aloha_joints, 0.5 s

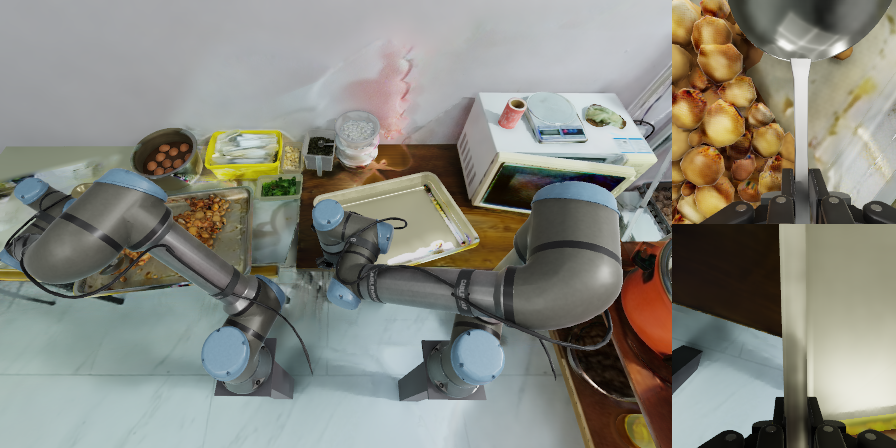R joints -21 -91 -122 -62 88 49, 281 27 99, 3 -10 -99, 34 -93 11, 16. L joints -23 -123 -89 -58 89 206, 388 864 45, -1 -1 -100, -65 76 0, 13. Camera -142 21 1046, 52 2 -85, 2 -100 -1
[-0.405, -2.151, -1.546, -1.009, 1.547, 3.601, 0.15, -0.363, -1.585, -2.136, -1.080, 1.530, 0.859, 0.18]

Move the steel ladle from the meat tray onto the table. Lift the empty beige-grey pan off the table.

[-0.416, -1.949, -1.670, -1.073, 1.552, 3.259, 0.00, -0.549, -1.357, -2.075, -1.196, 1.714, 0.674, 0.00]
